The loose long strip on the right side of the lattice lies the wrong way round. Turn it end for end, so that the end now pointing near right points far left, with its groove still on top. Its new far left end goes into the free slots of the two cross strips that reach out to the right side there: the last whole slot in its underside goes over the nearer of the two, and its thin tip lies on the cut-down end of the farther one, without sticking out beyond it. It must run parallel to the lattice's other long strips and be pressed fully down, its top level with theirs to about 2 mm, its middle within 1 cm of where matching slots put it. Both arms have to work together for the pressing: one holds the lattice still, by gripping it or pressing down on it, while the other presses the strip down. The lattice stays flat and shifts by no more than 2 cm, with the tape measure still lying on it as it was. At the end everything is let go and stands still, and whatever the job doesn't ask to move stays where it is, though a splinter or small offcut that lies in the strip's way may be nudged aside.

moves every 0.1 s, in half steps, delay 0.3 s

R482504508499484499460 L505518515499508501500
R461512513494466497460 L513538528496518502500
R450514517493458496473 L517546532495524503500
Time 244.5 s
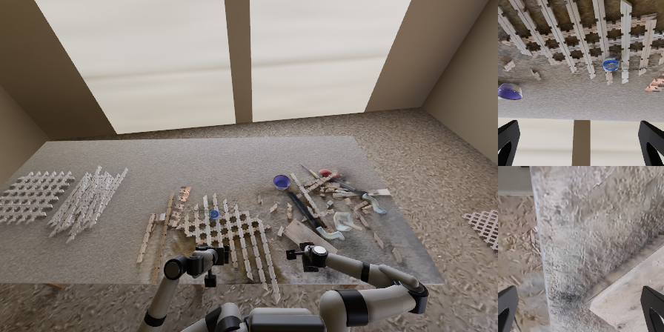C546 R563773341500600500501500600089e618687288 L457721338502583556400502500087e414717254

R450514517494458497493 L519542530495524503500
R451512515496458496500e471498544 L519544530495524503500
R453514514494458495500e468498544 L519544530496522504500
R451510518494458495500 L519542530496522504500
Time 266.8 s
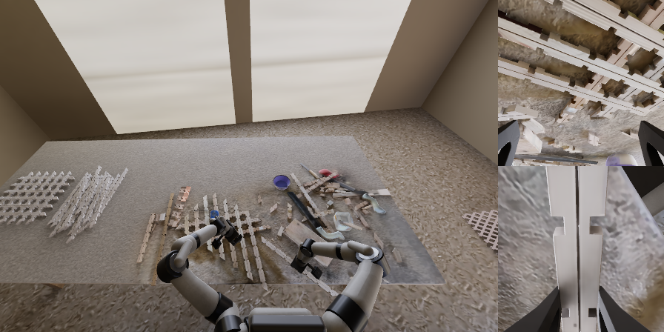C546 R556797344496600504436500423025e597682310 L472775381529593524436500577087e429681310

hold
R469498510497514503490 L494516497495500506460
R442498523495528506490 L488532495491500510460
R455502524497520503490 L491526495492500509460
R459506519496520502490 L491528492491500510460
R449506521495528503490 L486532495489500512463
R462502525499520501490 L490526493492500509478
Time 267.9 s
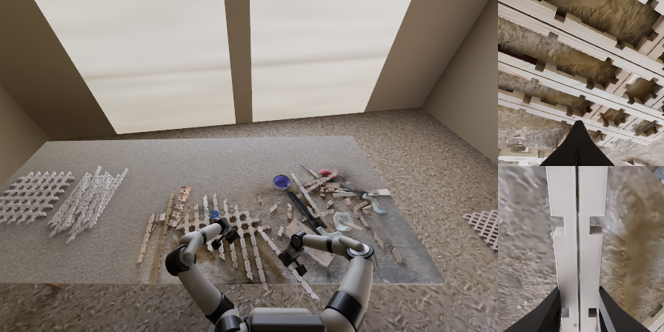C546 R540795350490600499418492444025e592687316 L470783380519597516437500578000e435683316

R448504525497528503490 L484534494489498512500
R458502526499522501490 L487528494491498510500
R460502518497516503490 L495526493495500506500
R467506519497520503490 L496524496
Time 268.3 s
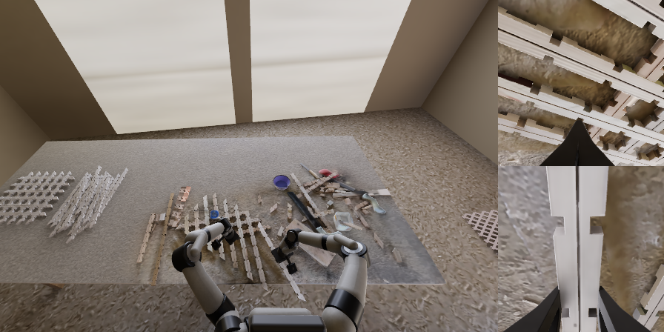C546 R530795354487599498409487460025e589690319 L467789379512599510437499578000e439685319

R469504520499520501490 L494526497e497524503
R473504516499514501490 L493522499497500503500e499524501
R484504512500508500490 L494514500
R493508510 L496512502
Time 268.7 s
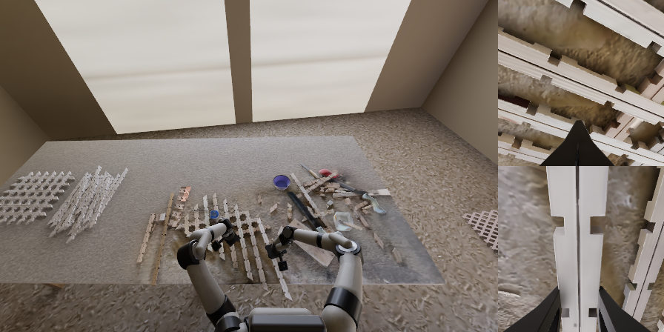C546 R522795357484599497405484473025e585693321 L466794378508599507437500578000e442688322

R497512506501504499490 L499514501
R496512507 L500516500
R497510506 L500514500
R499510507501504499490 L500510503
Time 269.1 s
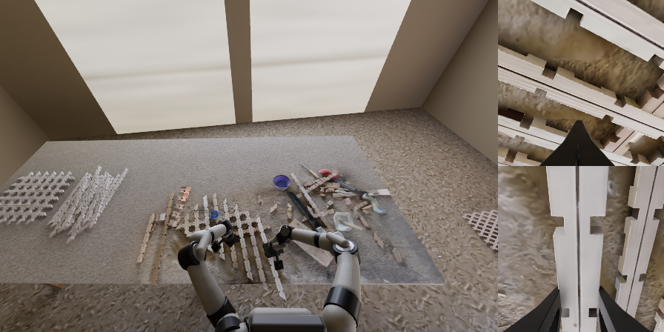C546 R519796358483598497404482478025e584695322 L465797378507600506436500577000e441691322

R500510508 L500510503
R500510508 L499512501
R499508507 L499510501
R499504507 L499506504
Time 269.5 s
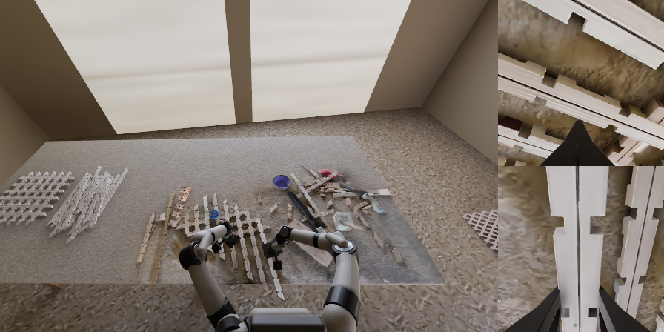C546 R518797359482598497404482479025e583696323 L465800378507600505436501577000e442693323

R500504508 L499502504
R503504508 L499500504
R502504507
R502502504
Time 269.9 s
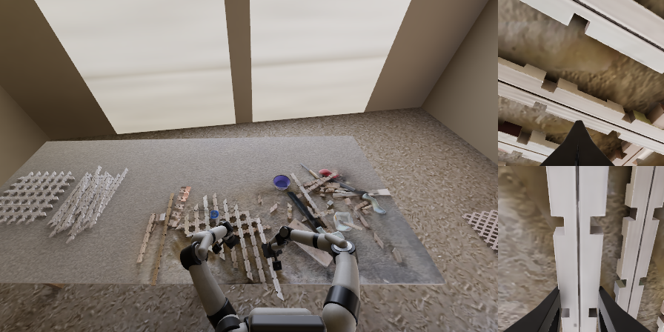C546 R517798359482598497404482480025e583697323 L465801378507600505436501577000e442694323

hold
hold
hold
hold
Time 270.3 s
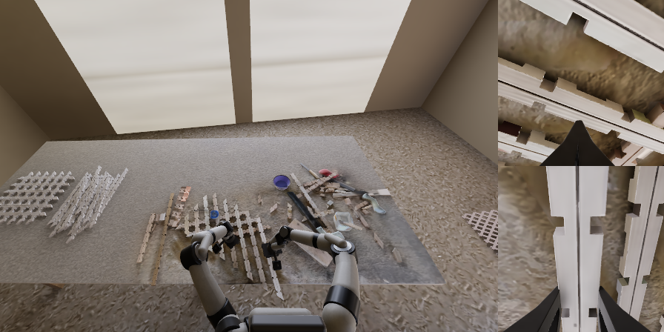C546 R518798359483598498404483480025e583697323 L465801378507600505437500577000e442694323

R501504499 L500504500
R500506497 L500508500
R501506496 L499510499
R501504496 L499510499
R501504496 L500510500
R501504496 L500510500
R501502496 L499510499
L499510499
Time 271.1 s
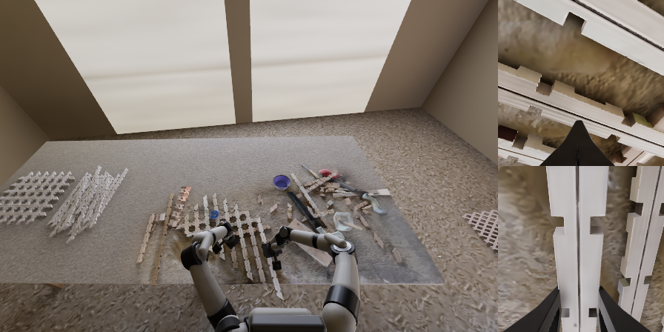C546 R518799360483598498404483480025e582697323 L465803378507600506437500577000e443695323

L497510500
R500500500 L500500500
hold
hold
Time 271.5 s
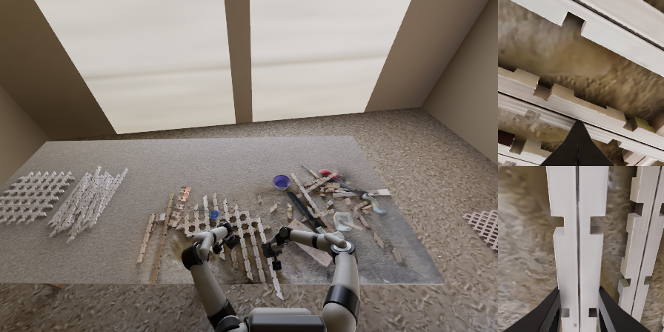C546 R518799360483598498404483480025e582698323 L466804378507600506437500577000e443696323

hold
L499504501
L499506501
L500506500
L500506500
L500506500
L500506500
L499506499
L499506499
L499506499
L500506500
R501508499 L500506500
R505516497 L499506499
R505518497 L500506497
R505514497496500499490 L500506497
R507508501 L499506499
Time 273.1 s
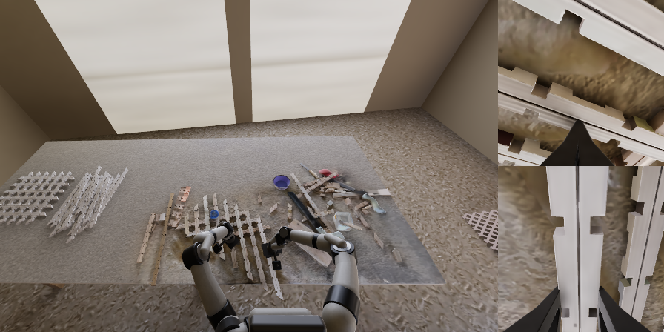C546 R518800360483598498404483480025e582698323 L466804379507600505437500578000e443696324

R507504501 L499506499
R511504502 L500506497
R514504502 L500506497
R514504502498500496490 L499506499
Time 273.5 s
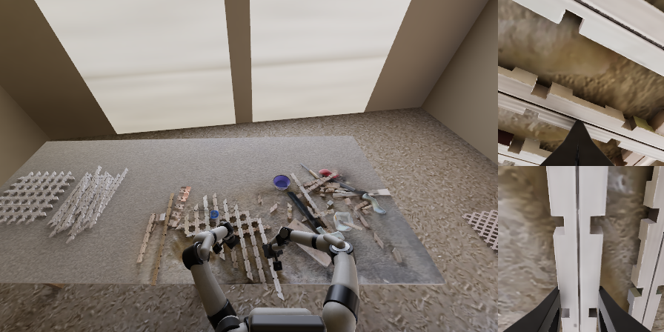C546 R519802359483599497403483480025e582699323 L466804379507600505437500578000e443696324

R514504502498500490490 L499506499
R509504502500500482490 L499506499
R503502503502500477490 L499506499
R499502501502500480490 L499506499
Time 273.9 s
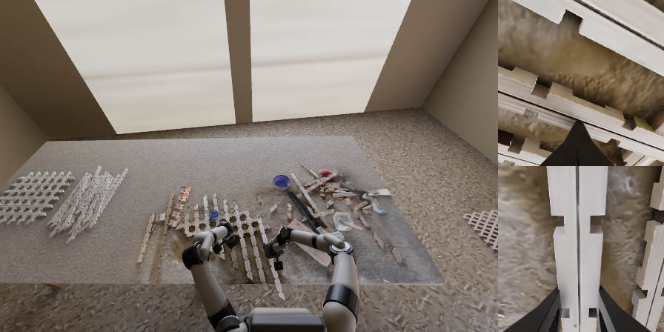C546 R520803360484599496404484480025e581699324 L466804379507600505437500578000e443696324

R497504503501500484490 L500506497
R499504501501500490490 L500506497
L499506499
R504502498 L499506499
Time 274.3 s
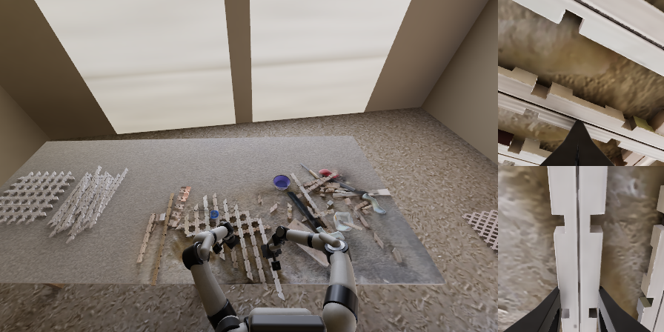C546 R520803360496600496402495479025e578699325 L466804379507600505437500578000e443696324

R504502498 L500506497
R504502498 L499506499
R504502498 L499506499
L500506497
L500506497
